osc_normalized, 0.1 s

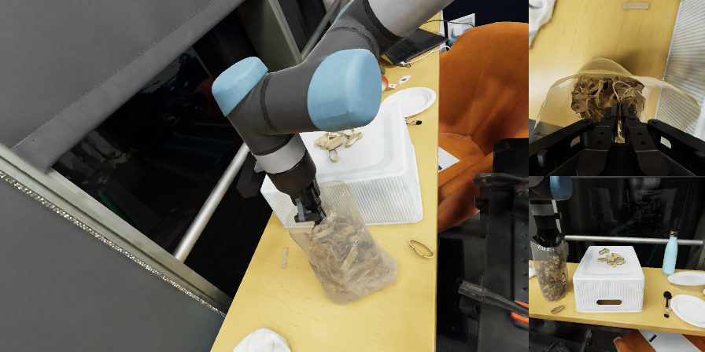R 564 157 205, 0 0 -100, 42 -91 0, 4. Camera 303 371 583, 69 -44 -57, -72 -51 -48

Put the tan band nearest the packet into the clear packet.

[0.000, 0.000, 0.000, 0.000, 0.000, 0.000, 1.00]
